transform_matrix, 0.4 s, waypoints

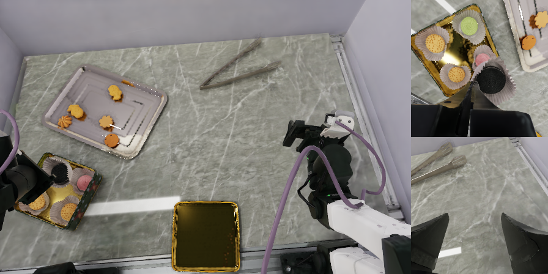R 344 -317 118, 97 -16 -18, -18 -98 -8, 83. L 237 347 158, 48 26 -84, 62 -77 12, 4. Camera 47 -30 790, 39 -1 -92, -7 -100 -2
right matrix: 0.168 -0.181 0.969 0.344 -0.111 -0.980 -0.164 -0.317 0.980 -0.080 -0.184 0.118; gripper: 0.083
left matrix: 0.618 0.622 0.481 0.237 0.580 -0.774 0.256 0.347 0.531 0.121 -0.839 0.158; gripper: 0.004

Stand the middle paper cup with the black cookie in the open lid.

right matrix: 0.166 -0.181 0.969 0.344 -0.111 -0.980 -0.164 -0.317 0.980 -0.080 -0.183 0.118
left matrix: 0.827 0.219 0.517 0.191 0.254 -0.967 0.005 0.181 0.501 0.127 -0.856 0.151; gripper: 0.002
